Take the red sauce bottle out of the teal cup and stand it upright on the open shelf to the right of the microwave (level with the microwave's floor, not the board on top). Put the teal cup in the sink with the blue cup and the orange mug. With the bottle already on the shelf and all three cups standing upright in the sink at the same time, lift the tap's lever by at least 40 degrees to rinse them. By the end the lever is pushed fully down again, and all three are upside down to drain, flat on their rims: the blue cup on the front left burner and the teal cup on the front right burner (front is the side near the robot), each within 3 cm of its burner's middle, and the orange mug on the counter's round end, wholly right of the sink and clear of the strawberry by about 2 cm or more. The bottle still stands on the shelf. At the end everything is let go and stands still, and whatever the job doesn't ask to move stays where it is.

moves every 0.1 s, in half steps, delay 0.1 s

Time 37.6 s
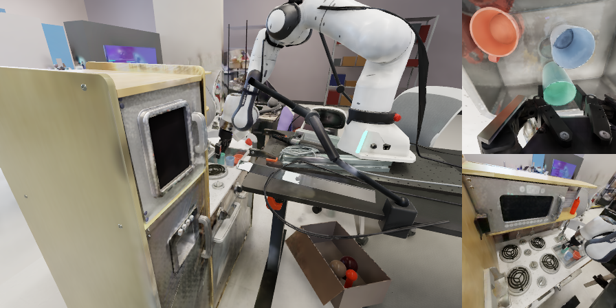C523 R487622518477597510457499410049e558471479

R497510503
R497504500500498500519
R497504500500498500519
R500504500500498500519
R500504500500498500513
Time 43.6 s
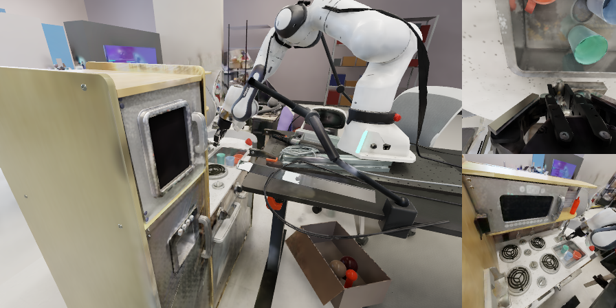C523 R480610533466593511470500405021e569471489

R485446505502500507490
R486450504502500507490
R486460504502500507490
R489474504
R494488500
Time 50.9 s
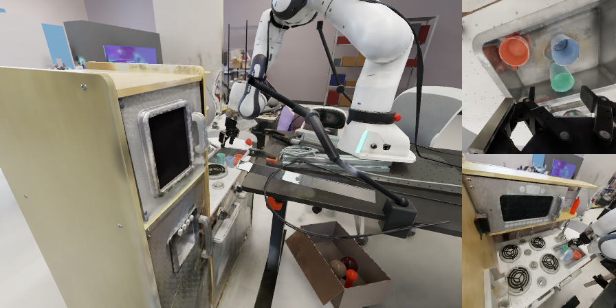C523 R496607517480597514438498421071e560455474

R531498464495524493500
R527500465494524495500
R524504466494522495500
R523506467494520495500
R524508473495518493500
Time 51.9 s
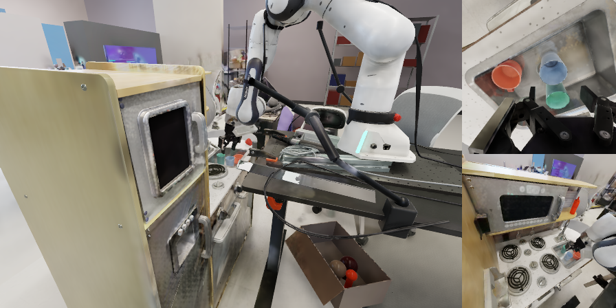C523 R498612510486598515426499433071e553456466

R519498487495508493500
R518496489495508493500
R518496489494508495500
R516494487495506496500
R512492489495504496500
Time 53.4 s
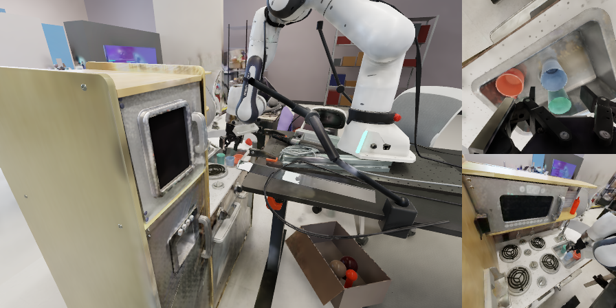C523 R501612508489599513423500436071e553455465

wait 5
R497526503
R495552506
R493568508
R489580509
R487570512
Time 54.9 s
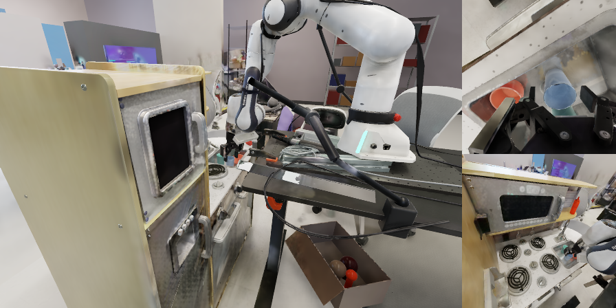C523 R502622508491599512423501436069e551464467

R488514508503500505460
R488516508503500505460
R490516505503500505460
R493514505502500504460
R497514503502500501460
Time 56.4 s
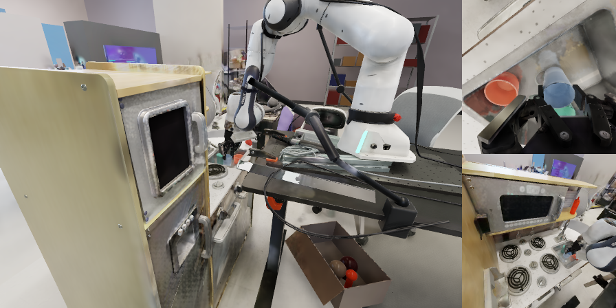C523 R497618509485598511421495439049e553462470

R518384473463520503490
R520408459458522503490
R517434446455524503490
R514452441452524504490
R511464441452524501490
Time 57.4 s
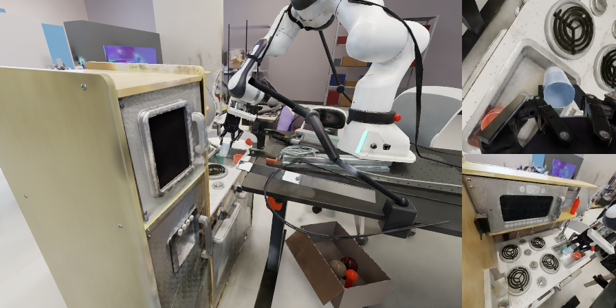C523 R495599499473590467408465481049e581453489

R486492449447522494490
R485492447446522493490
R483496446445522490490
R482496445445522487490
R480498443445520487490
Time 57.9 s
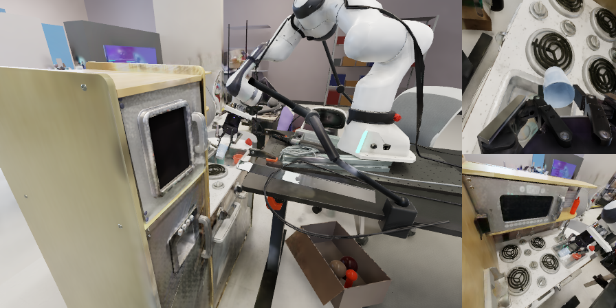C523 R492598490467577445407464506049e585461495

R480500443445518484490
R480500443443516483490
R480502443442516482490
R482504447445514481490
R484506452450510481490
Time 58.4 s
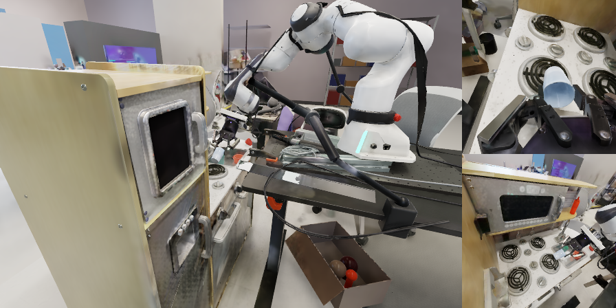C523 R488600481464558427407476527049e585473499

R487504460458508482490
R492506469463504484490
R496508478471502485490
R499508483475500486490
R500510484478498486490
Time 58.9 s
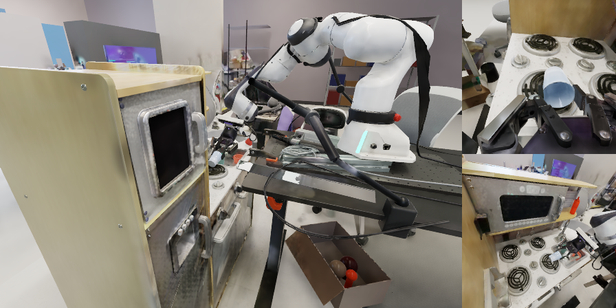C523 R485603475462542418408489537049e585485500

R503510484478498486490
R503512484478498486490
R506508487483496486490
R509504489489494488490
R511498491494494489490
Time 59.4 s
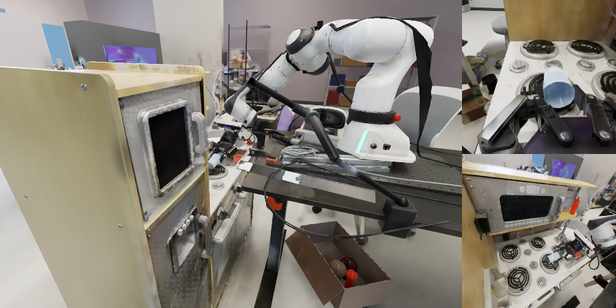C523 R484605474460535415409495540049e584493499

R512494489495492490490
R513492491496492489490
R515492489496492489490
R513494491498494490490
R512496495500494494490
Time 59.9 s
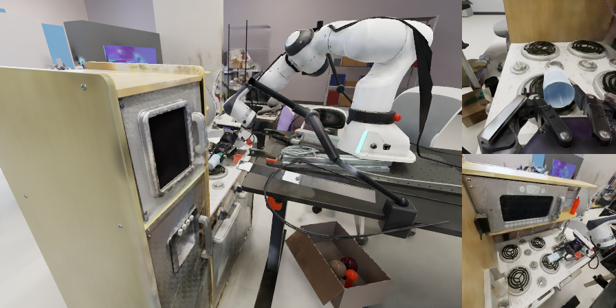C523 R484605474462533414408498540049e583494499

R510494498
R509494502
R506496502
R504498501
R503500497
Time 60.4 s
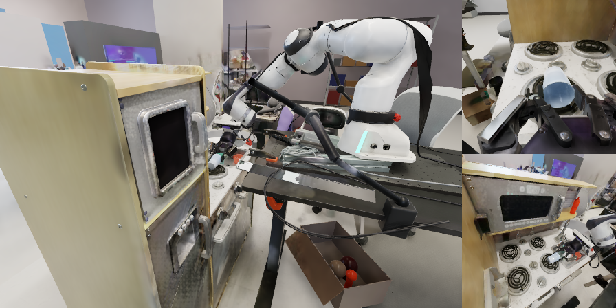C523 R485605474465534413407500538049e582493498

R502500494
R502500494
R502500494
hold
hold
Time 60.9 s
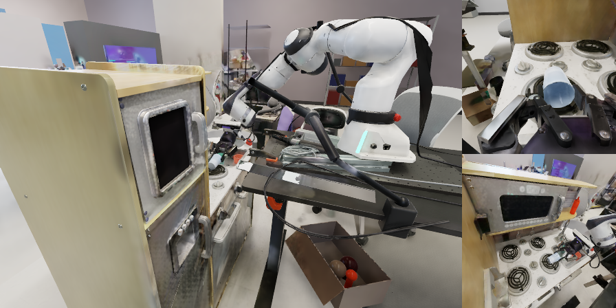C523 R485605473465534413407500537049e582493498

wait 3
R502506504497498500490
R503514505494494500490
R503518505494494500490
R499522507496496502490
R493522505
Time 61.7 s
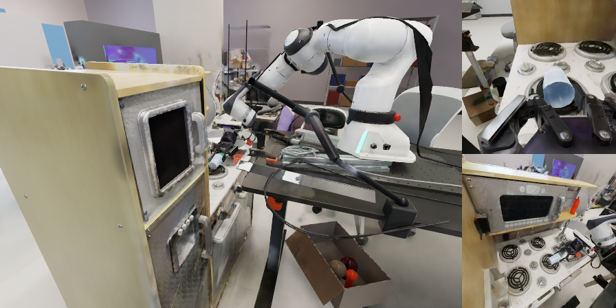C523 R487605473466533412407501536049e582493498

R492518501
R492516501496498502526e479522487
R492512501497498503526e479518487
R489510504499498502526
R486504507500500503519
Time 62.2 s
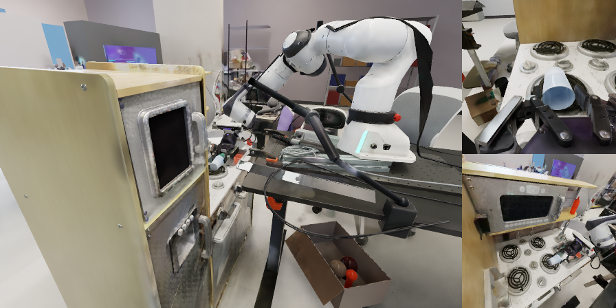C523 R487607472468532411406502534061e580494497

R487502509515502497509
R489502509531504492500
R492504509544504485500
R499498502554502480500
R506492500558500476500
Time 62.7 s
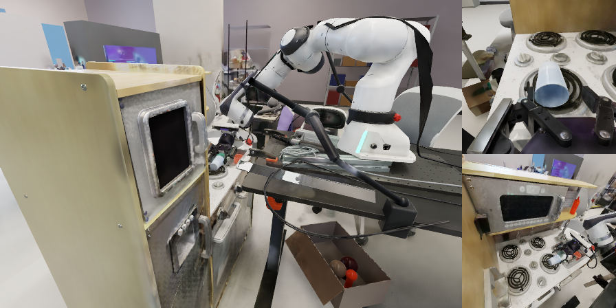C523 R484609473469543415406500535075e577490496

R514490499559500474500
R518490500560502473500
R524492502560502473500
R526492504562502474500
R526492504561502476500
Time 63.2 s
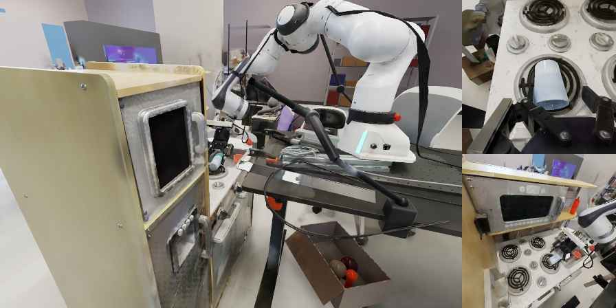C523 R482610472477572435406501535075e568472488

R523490504561502476500
R520488504559502477500
R517486504560502480500
R515484505560504480500
R513484503558504482500
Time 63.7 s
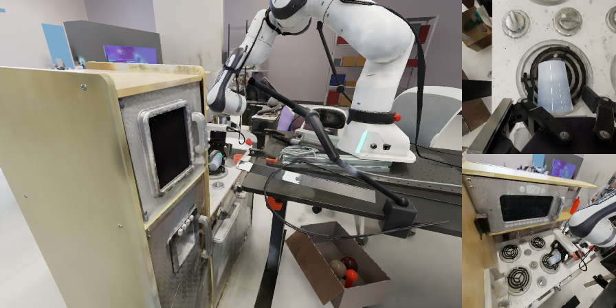C523 R483612471490593464406503535075e555459470

R511484502558504482500
R509486502557502483500
R507488501557502483500
R507490501556502485500
R506494500556502487500
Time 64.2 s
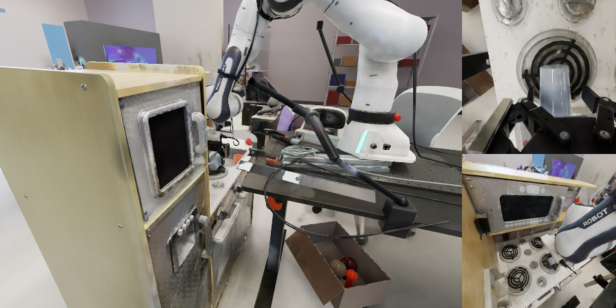C523 R484611471504600500407504536075e544455442

R507502498554502486500
R510510501554500483500
R510514504537500487500
R505516507522500493500
R502516513510500495500
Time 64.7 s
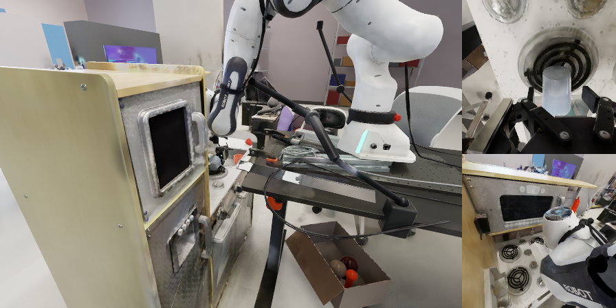C523 R484609469512594531407500537075e540458415

R503512518
R503510515
R502510507
R503512500
R502512494
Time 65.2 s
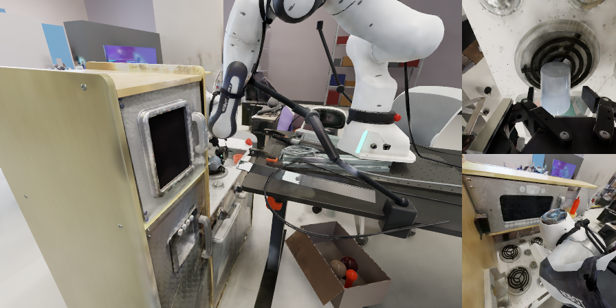C523 R485609472514593534407500537075e540461412

R501510490
R499506492
R500502494
hold
hold
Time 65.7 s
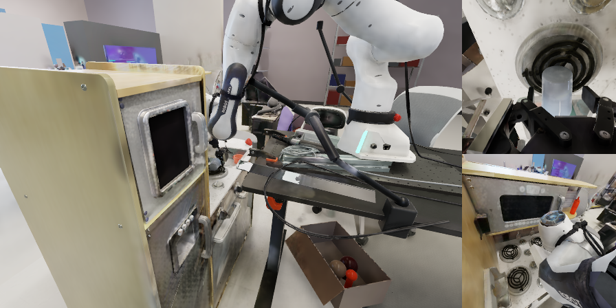C523 R485611471514593534407501537075e539461413

hold
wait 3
R500498500500500500460
R500498500500500500460
R500498500500500500460
R500498500500500500460
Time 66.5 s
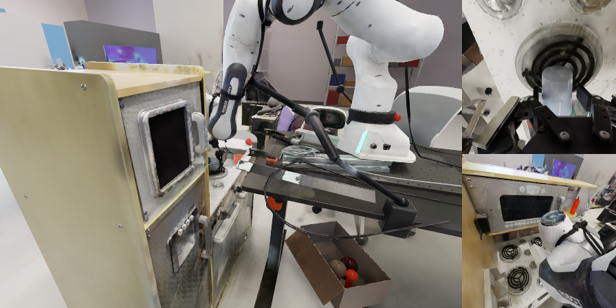C523 R485611471514593534407501537056e539461413

R500498500500500500460
R500498500500500500460
R500498500500500500460
R500498500500500500460
hold
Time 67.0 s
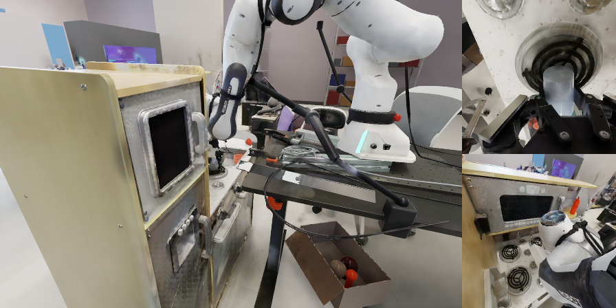C523 R485611471514593534407501537046e539461414

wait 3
R500490500
R500482500
R496468489485500508490
R494458479471502515490
R491458461459502520490
R489460448451500523490
R487466439448500527490
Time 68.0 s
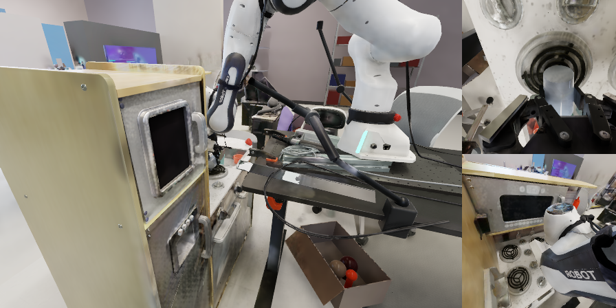C523 R482607468510597522408501539046e541456421

R485472432450500528490
R486478430451500529490
R489482430452500528490
R491488431454500526490
R491492434454500526490
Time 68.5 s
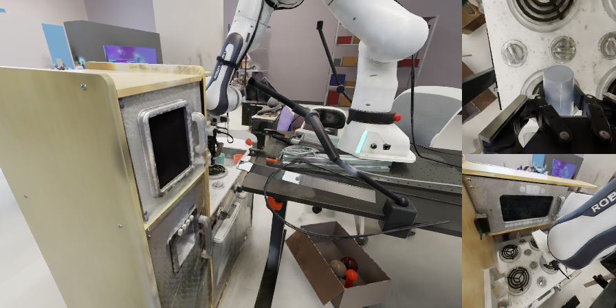C523 R477602455495599488408500539046e548448444

R491498437455502525490
R491504437455504525490
R490514436455504525490
R488524431453504523490
R486528430452506522490
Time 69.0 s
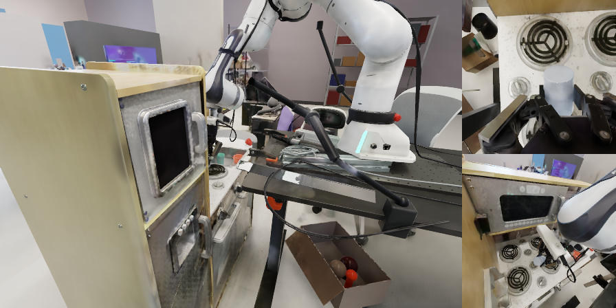C523 R472597443481589459408498539046e556450465

R482532429452506522490
R478532428450506521490
R475534425448506521490
R472534425446506520490
R472534428447506518490
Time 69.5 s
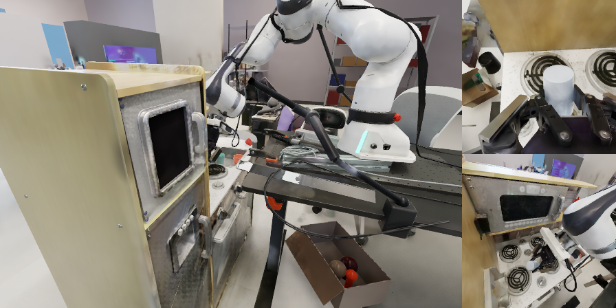C523 R469597432470570435408497539046e563464482

R477534444460506513490
R481534449464506511490
R484534452465506510490
R487532451468506509490
R490532457471506506490
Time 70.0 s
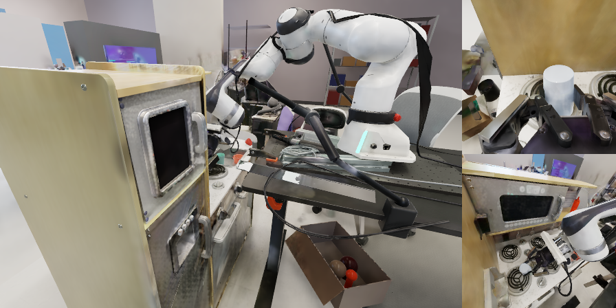C523 R466598424464550421408497540046e567481490

R493536462472506505490
R496538468472506505490
R498540472472506505490
R499542473472506505490
R499542473475506505490
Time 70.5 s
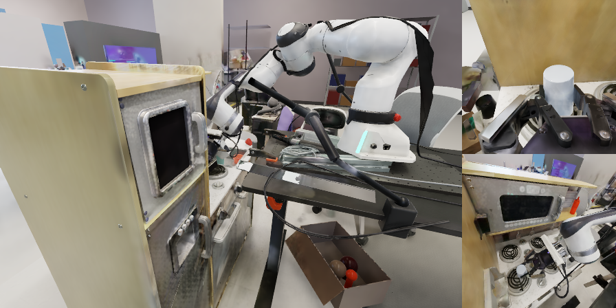C523 R464599420462537415408498540046e569491491

R500538476482506503490e488548487
R501534477487504500490e485532484
R504530477493504496490
R508532478497502495490
R511534478498502493490
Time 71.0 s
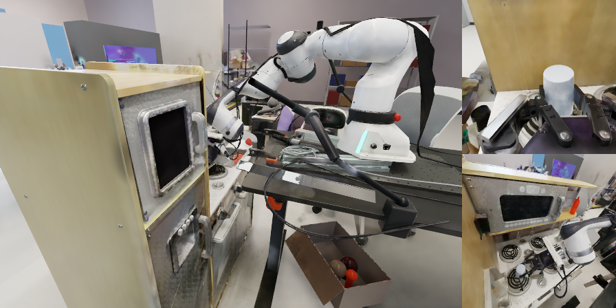C523 R462600420459528413409497542046e570498491

R512534476498500493490
R511534481
R509526487
R504514495
R502504501
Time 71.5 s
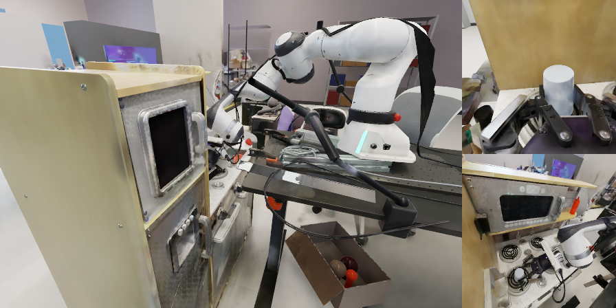C523 R464604417460528413409500542046e568499490

R499498504
R500496503
R502496501
R503496500
R503496500
R503496500
R503496500
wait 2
R502506501498500499490
R500514500497500495490
R500518500
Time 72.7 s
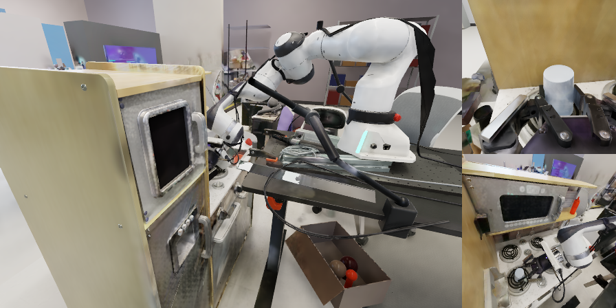C523 R464605417460528413409500542046e568499490

R499520502
R496518499e477498483
R494514498e476492482
R494510498500500497527
R494506498504498498527
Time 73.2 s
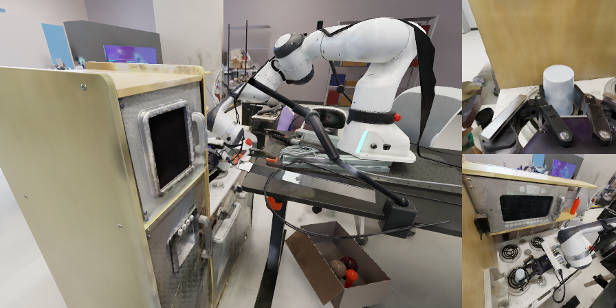C523 R464606417459526413410503543046e568500489

R497508500504498498527
R499506502504498498520
R500504503504498498510e475476483
R500504503e475472483
R513484525515494497500
